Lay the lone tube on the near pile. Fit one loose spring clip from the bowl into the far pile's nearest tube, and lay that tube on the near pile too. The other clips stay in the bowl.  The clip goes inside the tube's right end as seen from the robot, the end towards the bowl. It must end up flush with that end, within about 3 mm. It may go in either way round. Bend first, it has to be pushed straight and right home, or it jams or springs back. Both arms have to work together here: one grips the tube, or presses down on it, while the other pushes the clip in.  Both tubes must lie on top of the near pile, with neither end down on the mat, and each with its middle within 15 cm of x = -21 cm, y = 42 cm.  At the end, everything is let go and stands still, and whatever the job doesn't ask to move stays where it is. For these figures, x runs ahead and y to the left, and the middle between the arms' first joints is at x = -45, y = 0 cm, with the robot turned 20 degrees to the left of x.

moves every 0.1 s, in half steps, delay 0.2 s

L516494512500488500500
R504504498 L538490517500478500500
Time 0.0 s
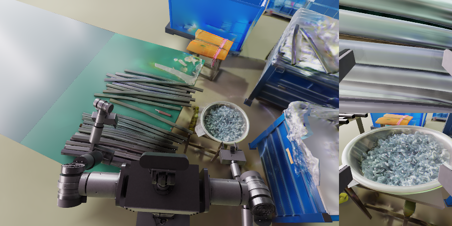C561 R611816374505537593600501494080e613792223 L401818402498600498600502494080e394793346

R504504498 L568480535501464498500
R503502497 L588472548500450497500
L603466555500446497500
L607466557501442498500e582450545
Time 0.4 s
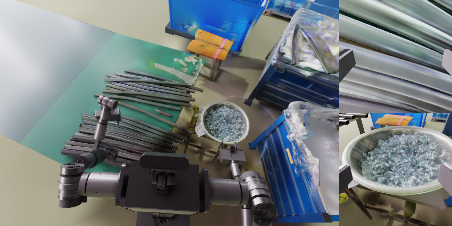C561 R611816374505537593600501494080e612792223 L411815409498600498597503524080e403789352

L609464558503442497500e572446542
L602464557501444498500
L604464557501444498500
L606464555501442498500
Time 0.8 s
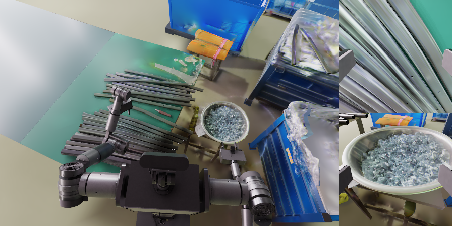C561 R611817374505537593600501494080e612792223 L431808423499600499575502566080e420778361

L600464550500446497500e545426537
L595468546498452499500e528426538
L562474536502466501500
L545480521502478501500
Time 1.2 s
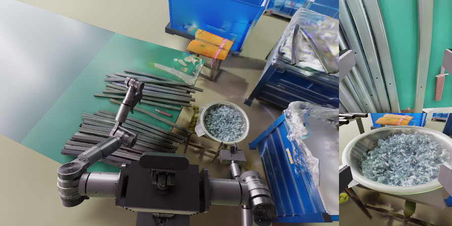C561 R611817374505537593600501494080e612792223 L451802435500600500540500592080e432764367

L526488507500490500500
L511496496e492494506
L507500495e488500505
hold
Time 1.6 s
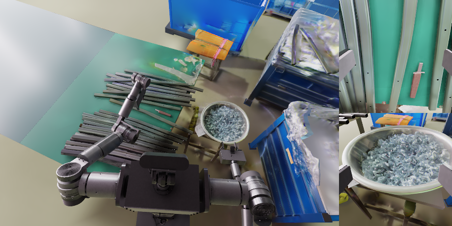C561 R611817374505537593600501494080e612792223 L457800438500600501530499595080e435757370

L504500495
L505500494
L504500495
hold
hold
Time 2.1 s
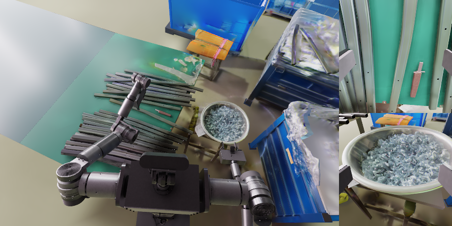C561 R611817374505537593600501494080e612792223 L457800438500600501530499595080e433757370

L513518501500504500491
L526536501500508500491
L541560499497512500478
L554578499497514500480e490506502
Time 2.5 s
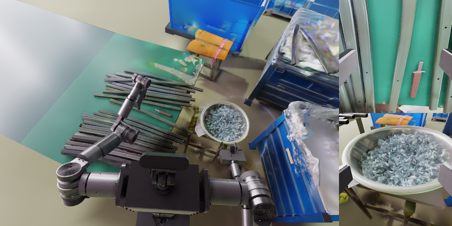C561 R611817374505537593600501494080e612792223 L459803439500600501533499595073e433758370

L548588497499512502483e485510502
L528590501500510503487
L518572497499504502495
L510552495
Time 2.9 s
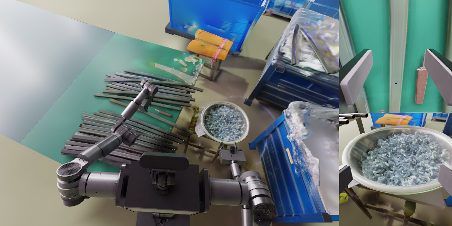C561 R611817374505537593600501494080e612792223 L469818439501600501541499591045e433759370

L504526495e485502505
L501506496e482500508
L493500505
hold
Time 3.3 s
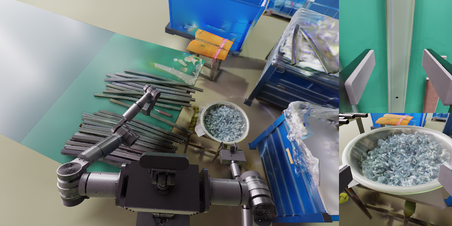C561 R611817374505537593600501494080e612792223 L472828438501600499542500591043e433760369

hold
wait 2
L493512502
L489524504500502500500
L490528502
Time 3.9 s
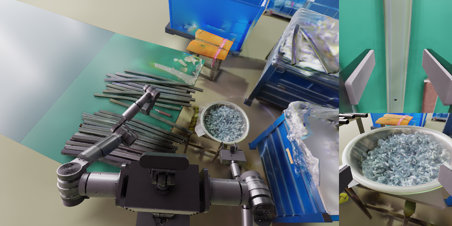C561 R611817374505537593600501494080e612792223 L472828439500600500542500591043e432760370

L494526500e479500508
L498524499e478498510
L490526502
L496514502502500501460
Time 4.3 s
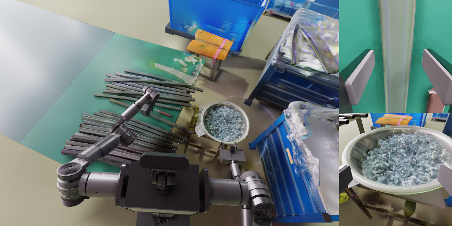C561 R611817374505537593600501494080e612792223 L471834439501600500543500590043e430761371

L498504499500500500460
L501502498500500500473
L500500500500500500473
L500500500500500500473
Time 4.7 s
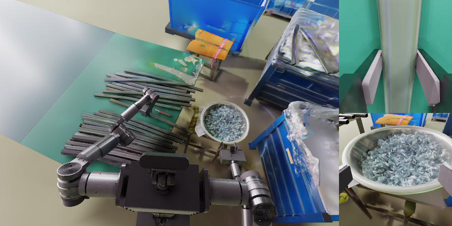C561 R611817374505537593600501494080e612792223 L470835439500600500543500590028e428761371

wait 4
L498476496
L498450493
R502500525 L481436473500498500490
R505500552 L465430448500494500490e438544491
R510494589 L448460423501492498490e420572473
R512492614 L429486408503490500490
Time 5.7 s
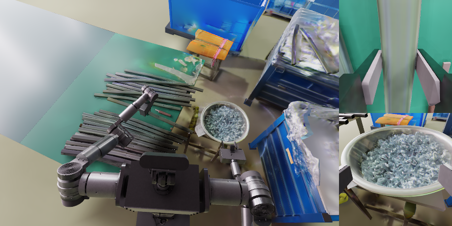C561 R612817377505538592600501494080e613794227 L468824434500600500541500591028e424765369

R513490628 L427498399500488500490
R513494631e491550638 L429498396498488499490
R510500607479498500500e491540659 L432496395500488497490
R507506583453494502500 L430496394500488500490
